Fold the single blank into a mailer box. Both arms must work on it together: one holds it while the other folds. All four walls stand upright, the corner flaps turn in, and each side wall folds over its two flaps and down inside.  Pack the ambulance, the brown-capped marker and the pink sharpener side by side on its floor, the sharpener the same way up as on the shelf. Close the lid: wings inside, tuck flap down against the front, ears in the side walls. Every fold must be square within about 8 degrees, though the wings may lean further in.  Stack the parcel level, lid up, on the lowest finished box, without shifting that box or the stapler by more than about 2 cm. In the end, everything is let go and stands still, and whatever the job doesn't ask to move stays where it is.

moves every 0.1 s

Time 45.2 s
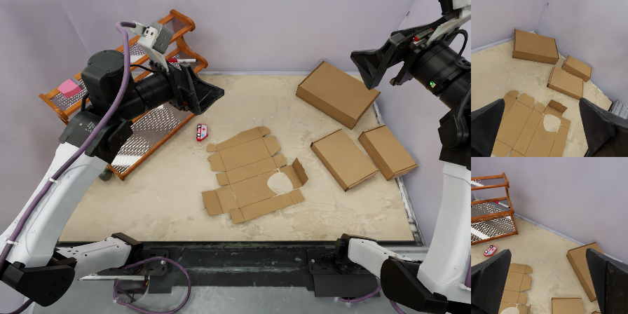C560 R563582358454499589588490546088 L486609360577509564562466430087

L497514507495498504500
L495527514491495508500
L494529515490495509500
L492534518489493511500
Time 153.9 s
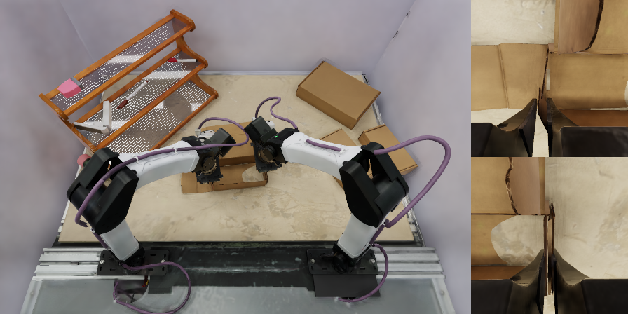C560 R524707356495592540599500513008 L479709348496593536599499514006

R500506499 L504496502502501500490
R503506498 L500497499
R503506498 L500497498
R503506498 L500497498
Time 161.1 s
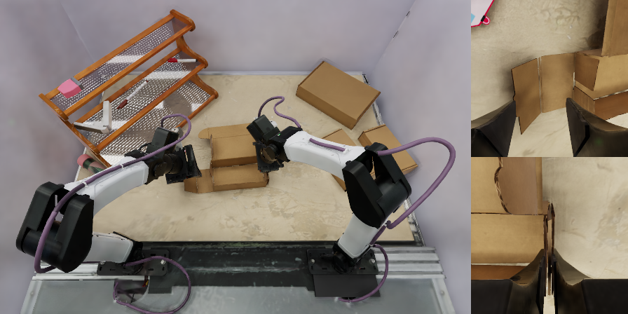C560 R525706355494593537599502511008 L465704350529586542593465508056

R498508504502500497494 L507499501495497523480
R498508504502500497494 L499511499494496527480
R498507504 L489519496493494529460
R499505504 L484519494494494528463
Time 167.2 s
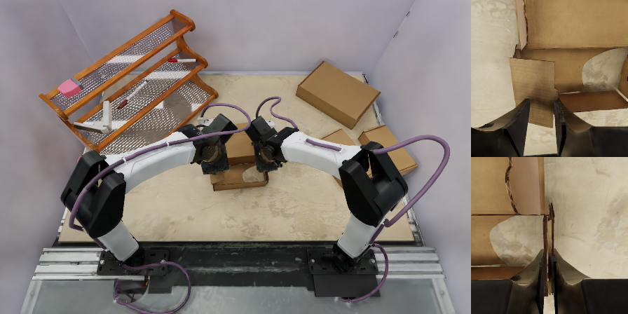C560 R525707356497592539599498512008 L487697351510592537598485512028

R499504499 L508519508504500493500
R499504499 L508521507503500493500
R499504500 L506520507503500494500
R499504500 L505513508503500496500
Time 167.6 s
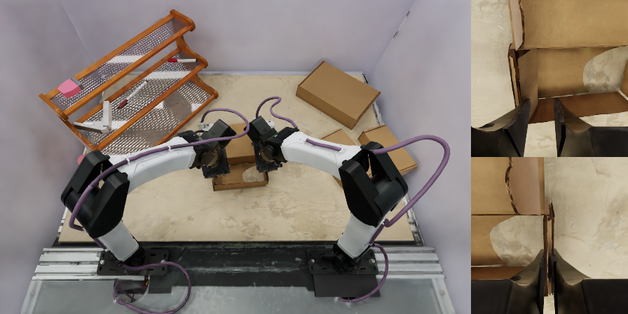C560 R525707356497592539599498512008 L488702349513592536597481512027

R499504500 L505505511505500496500
R499504499 L505503512505500497500
R499504499 L503504510504500497500
R499504499 L502504509503500498500
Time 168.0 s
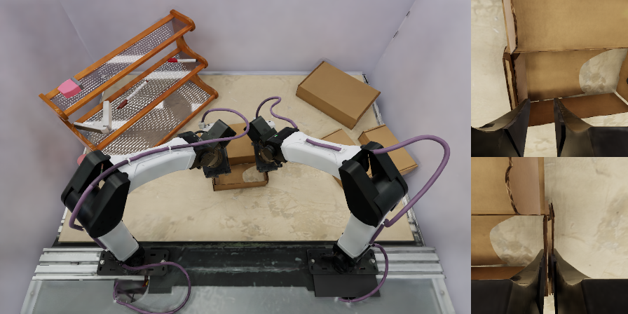C560 R525707356497592539599498512008 L489702350515592537597479512027

R499504499 L501504508503500498500
R499504500 L501502506
R499504500 L501501505
R499504500 L500500503
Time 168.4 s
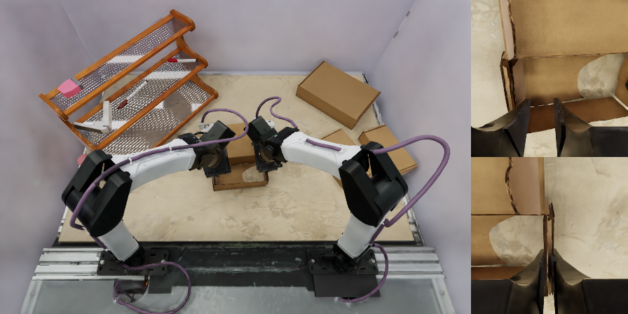C560 R525707356497592539599498512008 L490703352517591539597477512027

R499504499 L500499502
R499504499
R499504499
R499504499
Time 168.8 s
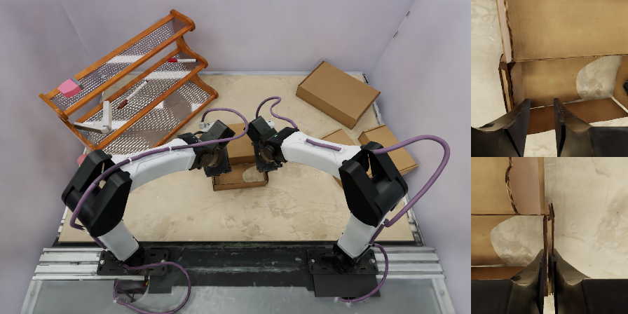C560 R525707356497592539599498512008 L490703352517590540596477512027

R499504499
R499504499 L497486499499500504500
R499504500 L495472499499500506500
R499504500 L484470498499500511522
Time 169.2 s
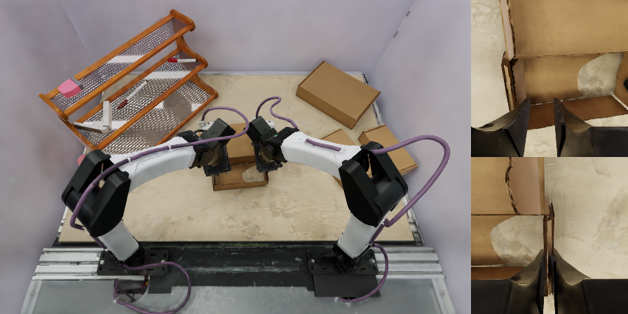C560 R525707356497592539599498512008 L490700352515591539597479512029

R499504499 L473474499499500514522
R499504499 L469495495498500514522
R499504499 L472508493498500512507
R499504500 L482514496500499508500
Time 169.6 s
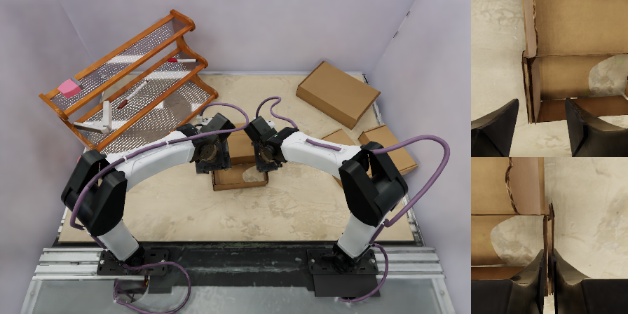C560 R525707356497592539599498512008 L485698352508592537599487511054

R499504500 L488519496500499506500
R499504499 L493517499501499503500
R499504499 L498515503503499502500
R499504499 L499513504503499501500
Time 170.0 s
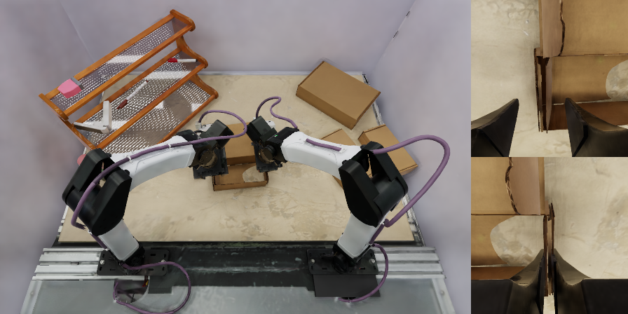C560 R525707356497592539599498512008 L482704350504593535599492511054

R499504500 L500512505503499501500
R499504499 L500510505
R499504500 L500507504
R499504499 L500504504502500502484
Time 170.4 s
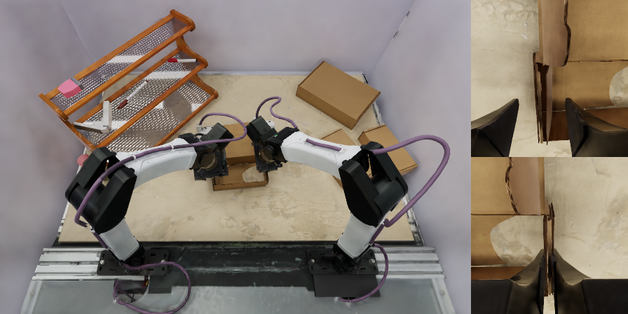C560 R525707356497592539599498512008 L482707350504593536599491511054

R499504500 L499503503502500503484
R499504499 L499503503502500504475
R499504499 L499503503501499505486
R499504499 L499503503502499505478
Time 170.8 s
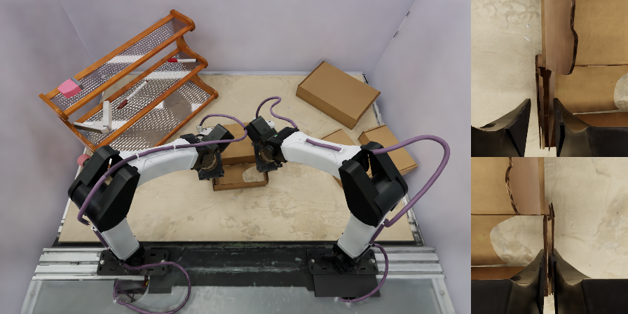C560 R525707356497592539599498512008 L481710351502593536599494511024

R499504500 L500501504502499505487
R499504500 L501499504502499505478
R499504499 L502498504502499504487
R499504499 L502497503502499504493
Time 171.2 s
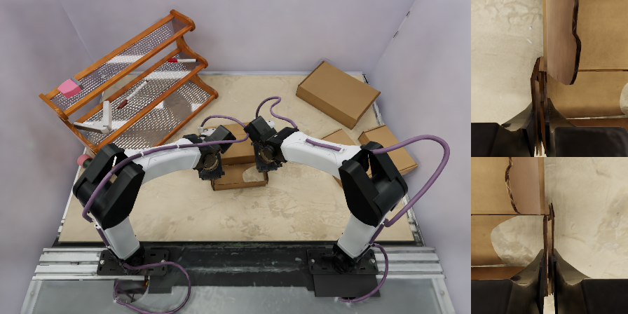C560 R525707356497592539599499512008 L481711351499593536599497512007

R499504499 L502497502502499503494
R499504499 L502497503502499502494
R499504499 L502497502
R499504499 L502497502
R499504499 L502497502
R499504499 L502497502
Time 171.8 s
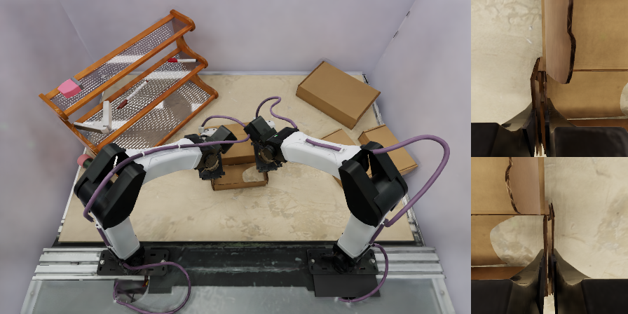C560 R525707356497592539599499512008 L481711351497593536599499511007

R499504498 L501497502
R499504499 L501497502
R499504499 L501497502
R499504499 L501497502
R499504499 L501497502
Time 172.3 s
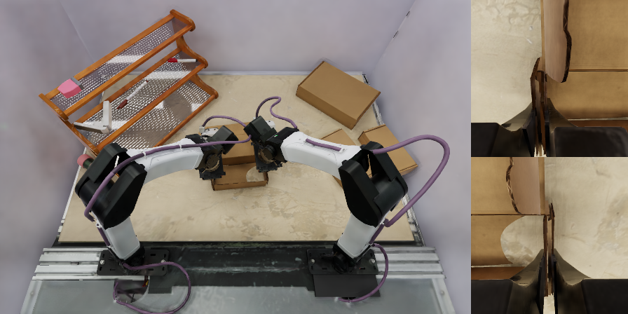C560 R525707356497592539599499512008 L481711351496593536599500511007

R499504499 L501497502
R499504499 L501498502
R499504498 L501498502
R499504498 L501498502
R499504499 L501498502
R500504499 L501498502
R499504499 L501498502
R499504498 L501498502
R499504498 L501499502
R499504498 L501499501
R499504498 L501499501
R499504498 L501499501
R500504499 L501499501
R500504499 L501499501
R500504498 L501499501
R499504498 L501499501
R499504498 L502499501
R499504498499500501526 L502499501500500500526
R499504498499500501526 L502499501500500500526
R500503498499500501522 L501499501500500500523
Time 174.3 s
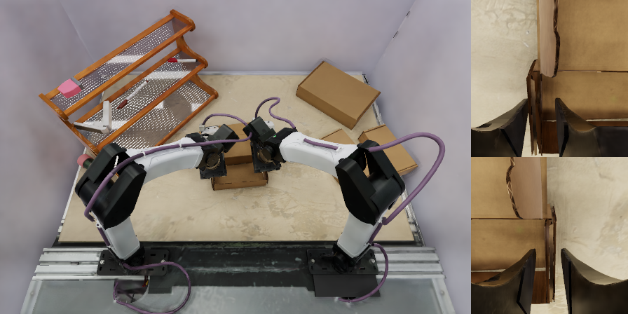C560 R525709357497592539599498511032 L482709353497592538599497513031

R501499496 L497503497
R501496496 L494505494498502503500
R500495496 L494505494497502503500
R500494497 L494505494498502503500
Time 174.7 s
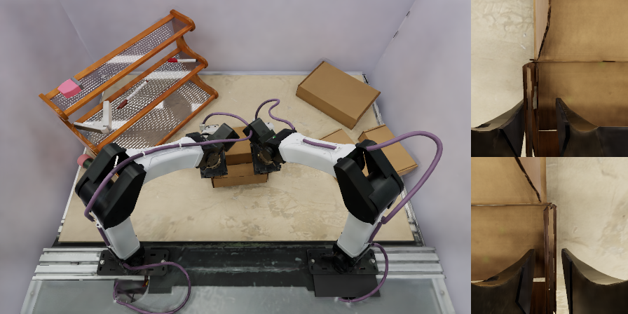C560 R525710356497592538599499512032 L483709353498592539599497513032

R500494498 L494504494498502503500
R501494499 L494504494498502503500
R501480497 L494491492498501503500
R501467495 L495477491498501502500
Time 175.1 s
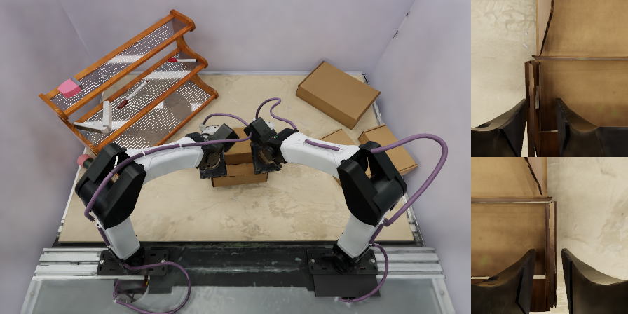C560 R525707355496592539599500512032 L481709352496593537599499513032

R502456494 L497464491
R502449498 L501452495
R512454507502500502511 L498455503501504499507
R524464512502500504511 L490465506500508500507
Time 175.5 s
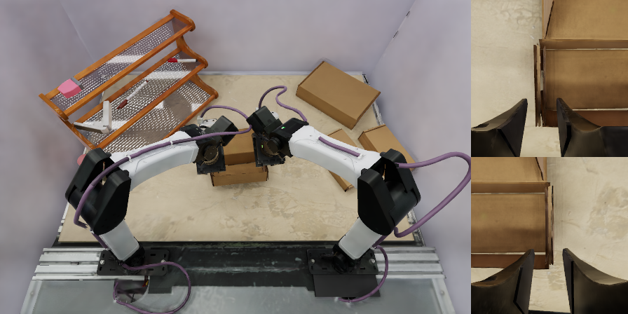C560 R525693356493591541599502511039 L481698352497592538599499511036

R529475514502500504509 L484478507498510501505
R535479521503499505513 L479485512497513501510
R533482521504497505512 L478486517497515499510
R532484522504495506509 L480485520498518498507
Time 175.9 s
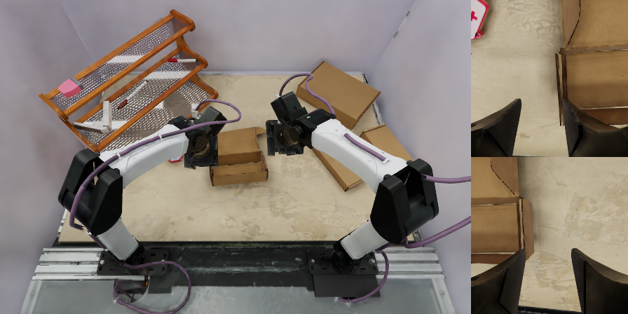C560 R537686362489589545599508507055 L473696355497593535600503502048

R532488526505495506512 L480484523499520497511
R529491532506495507512 L482484524500521497510
R526494533507495507508 L484484524500521496507
R524497537508495508511 L484484524500522496510
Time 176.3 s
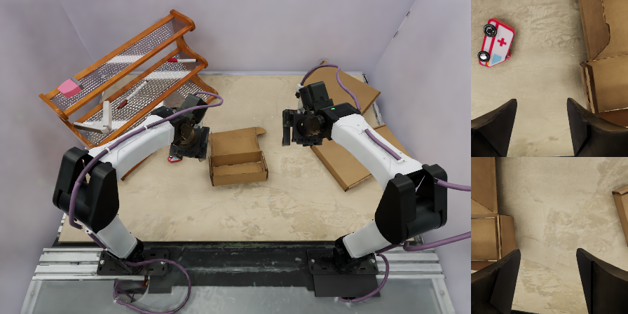C560 R548683369485586548599515505067 L464694362501594533599503487059

R522500541509495508511 L484485525500522496510
R521503543509495508508 L483487524499522497508
R521507545508495508511 L483492522498522498511
R519508544507495507511 L486497519497521498510
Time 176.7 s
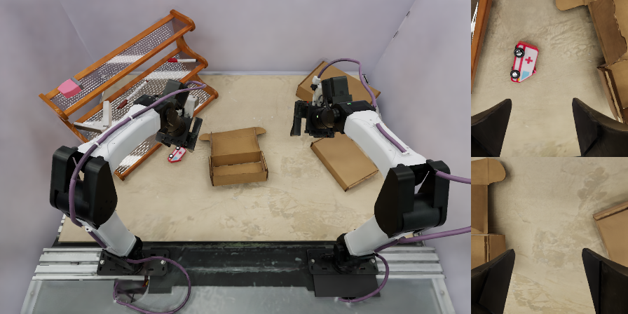C560 R557684378479582553597522504083 L456690369507594534596503471074

R517504543508495507508 L489500515497520498507
R513498541509495506500 L493500512497517497500
R506495533509495504500 L499498509498513497500
R501495525508495502500 L502503508499510496500
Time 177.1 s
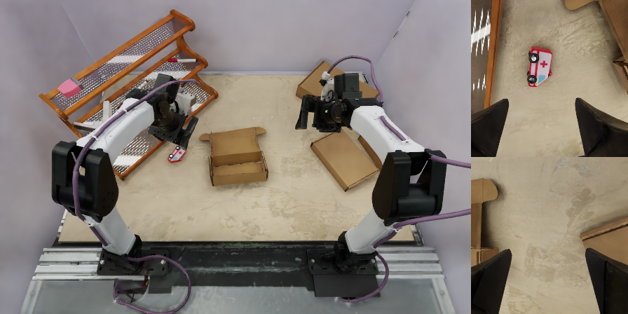C560 R562685385475579555596527505087 L451690372510595531591504459078

R498496519506495501500 L504508507499507496500
R498497516505495501500 L503512507498506496500
R499498515504496500500 L502514507499504496500
R499498515504497500500 L503514508499504496500
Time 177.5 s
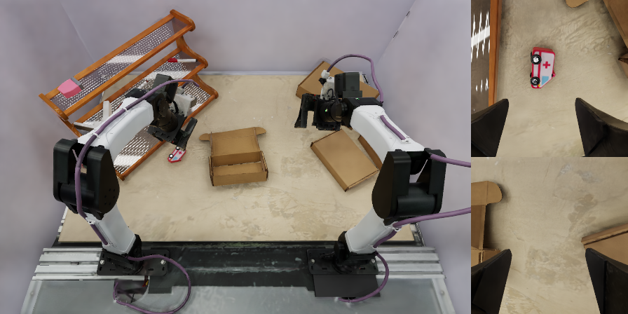C560 R561685386473578556596528508087 L450691373511595529589503455078

R500499513503498500500 L504514508500503496500
R501499508 L505514508500503496500
R501499504 L505515507500503496500
L505512506500502496500
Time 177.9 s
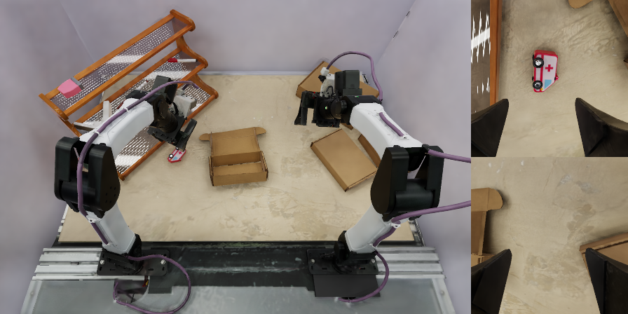C560 R561685389472577558596528510087 L449694374511595528589503454078

L506509506500502495500
L506507506500501495500
L507507505500501495500
L507507504500501496500
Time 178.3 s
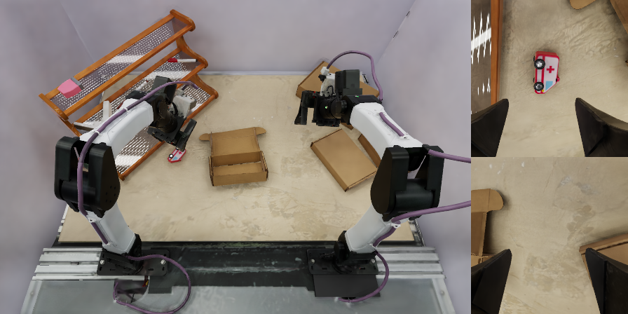C560 R561684389471576558595528511087 L449694374512595529588503453078

L507507504500501496500
L506506503500501496500
L504504502500501497500
L502501502
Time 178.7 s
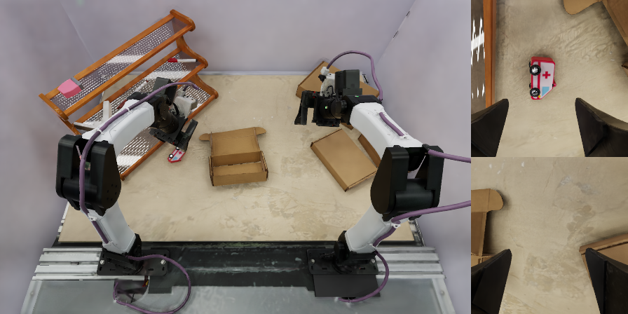C560 R561684389471576558595528510087 L450696375515595528588500453078

hold
hold
hold
hold
L498512498500502501500
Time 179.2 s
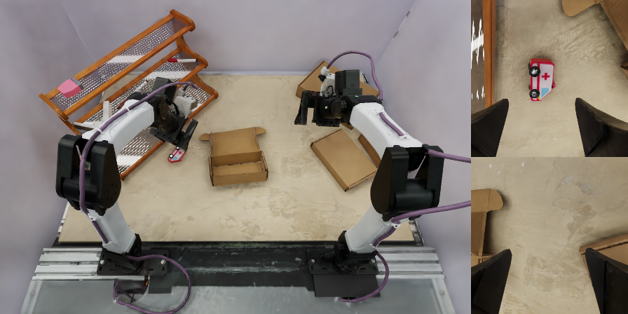C560 R561684389471576558595528510087 L451696375516594529588500452078

L496523496500505501500
L496523495499505500500
L497524497500504500500
L500520502502502499500
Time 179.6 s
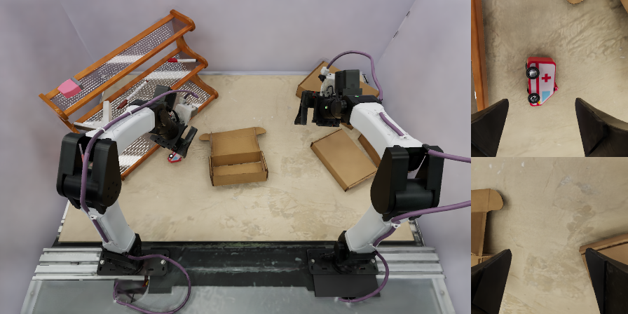C560 R561684389471576558595528510087 L449703373516595526586499449078

L501516503502502499500
L502516503
L502513504
L501512503
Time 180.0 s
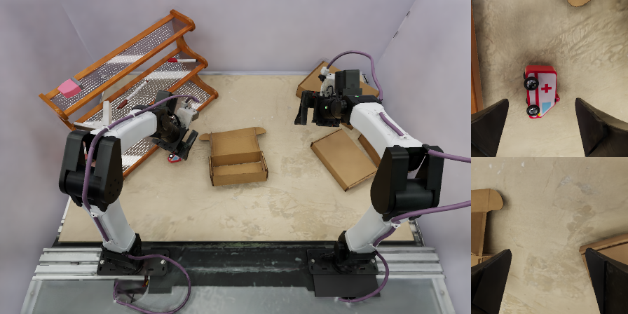C560 R561684389471576558595528510087 L449708373517595527585499448078

L500512501
L500508500
L500507501
L501507500
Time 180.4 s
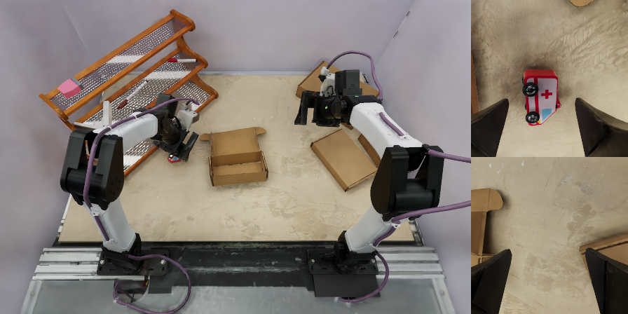C560 R561684389471576558595528510087 L449711374517595527585499448078

L501509500
L500510499
L500507499
L500504500
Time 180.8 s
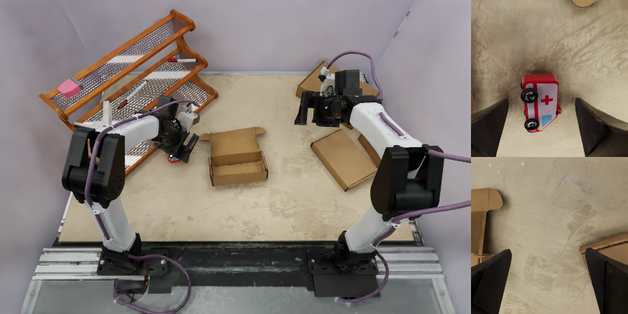C560 R561684389471576558595528510087 L449713374517595527585499448078

hold
hold
hold
L500501498
L500501498
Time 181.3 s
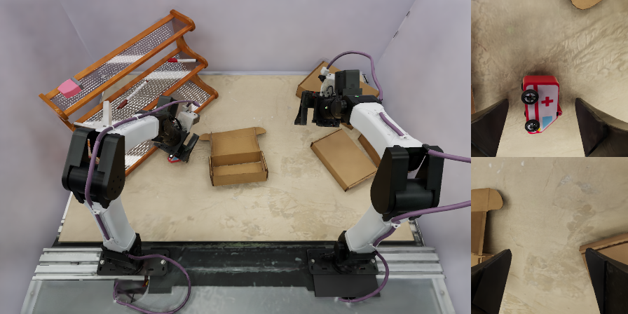C560 R561684389471576558595528510087 L449713374517595527585499448078

L500501498
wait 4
L500502500
L500504500
L500504500
L500503500
L500504500
L500504500
L500504500
L500503499
L500503499
L500503499
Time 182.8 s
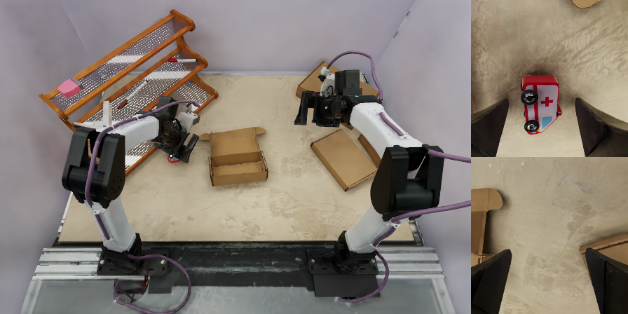C560 R561684389471576558595528510087 L449714374517595527585499448078

L500502499500500501484
L500501499500500501484
L500499498500500500460
L500498497499500500460
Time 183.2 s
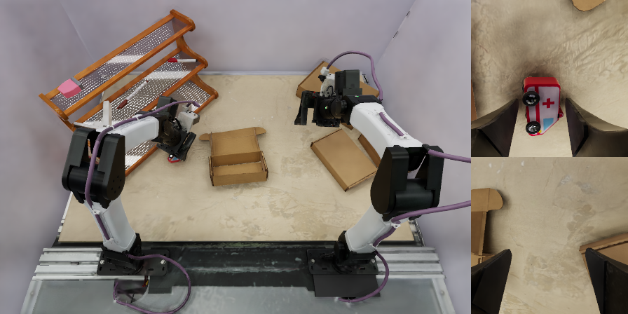C560 R561684389471576558595528510087 L449714374517594529585500448048

L500498497499499500466
L500498497498500501480
L500498497498500501480
L500498497499499500480
L500498497
L499498497
L500482497
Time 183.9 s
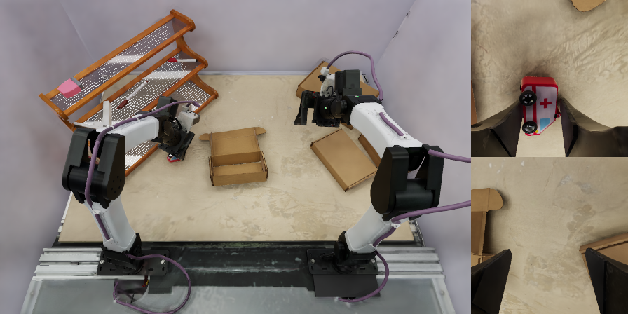C560 R561684389471576558595528510087 L449714374517594528585500448041

L499466497
L500451497
L502437503
L510436504504502499490
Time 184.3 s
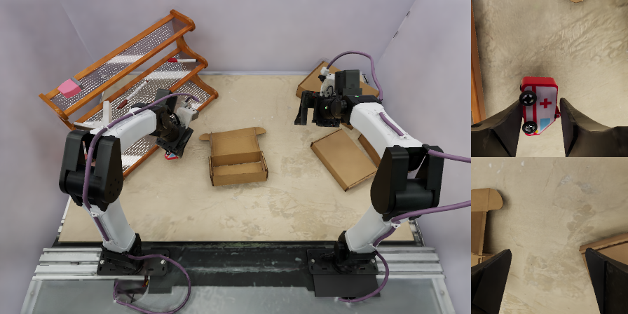C560 R561684389471576558595528510087 L449704374517595525585499448041

L516442500503504499490
L528459491501511500490
L540471486500516500490
L536479487501516500490
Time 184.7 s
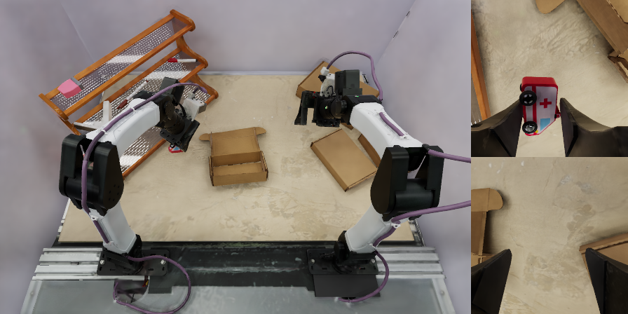C560 R561684389471576558595528510087 L457695372519595523580499440041

L538480490502517499490
L539482494503518499490
L538483496503517499490
L544485495503519498490
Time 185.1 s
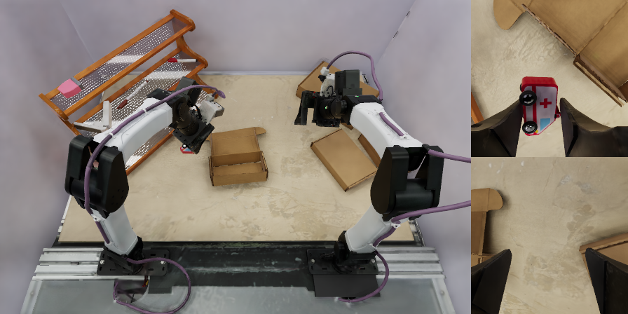C560 R561684389472576558596528510087 L468691369523595521569499428041

L545490493502519499490
L540492493501518499490
L543491493501519499490
L544490493501519498490
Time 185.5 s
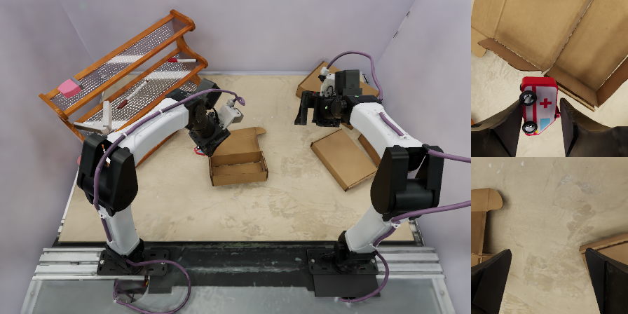C560 R561684389472576558596528510087 L480690366526595516556499417041

L540490494502518498490
L543490492502519498490
L544490491501520499490
L541490493501518499490
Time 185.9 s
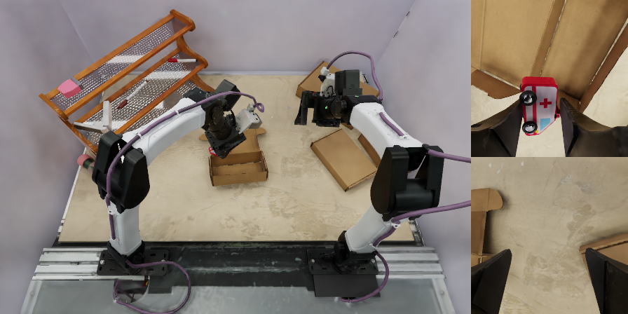C560 R561684389472576558596528510087 L493689363529595512540499409041

L542491492501518499490
L536492490500517499490
L533492491500516499490
L529492492501514499490
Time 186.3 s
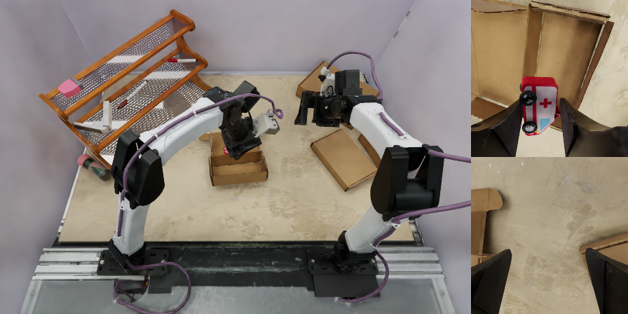C560 R561684389472576558596528510087 L503688361530595507526499404041

L523497493501512499490
L518501494500509499490
L515503496500508499490
L514503498501507498490
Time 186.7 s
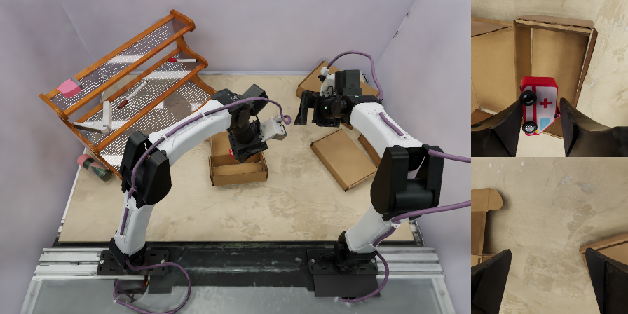C560 R561684389472576558596528510087 L507690359530595504519498402041

L514501499501506498490
L515500499502506497490
L516500499502506497490
L516500500502505497490
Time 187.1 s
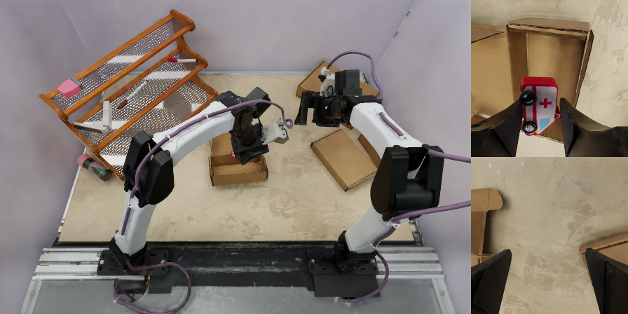C560 R561684389472576558596528510087 L508691358529596503516498401041

L515498501502505496490
L513497502502504496490
L512494503503503496490
L512494504503503496490
